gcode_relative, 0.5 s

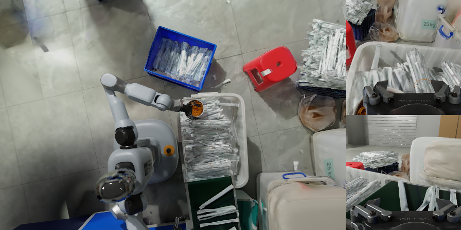R 304 -445 594, 90 36 -26, 38 -93 1, 102. L 470 281 577, 77 -32 -55, -23 -95 23, 82. Camera 343 285 2004, -4 0 -100, 99 -14 -4

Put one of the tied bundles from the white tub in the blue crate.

T2 G91 G1 X29.7 Y-72.2 Z-21.8 A1.8 B13.4 C3.6 S80.7
